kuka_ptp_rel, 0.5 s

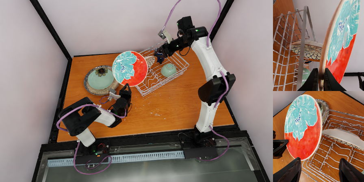R joints 11 113 126 -70 -41 -23, 424 -103 313, 26 73 -63, 79 -54 -30, 49. L joints -53 94 21 70 -42 -86, 316 82 160, 98 -17 -4, 2 -11 99, 5. Camera -161 36 883, 52 -1 -86, -6 -100 -3

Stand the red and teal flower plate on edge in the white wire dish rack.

R: PTP_REL {A1 0.41, A2 2.08, A3 4.23, A4 -3.74, A5 -2.31, A6 8.49}
R: GRIP(49.2)
L: PTP_REL {A1 -0.40, A2 0.76, A3 0.83, A4 -0.98, A5 0.07, A6 0.15}
L: GRIP(0.0)
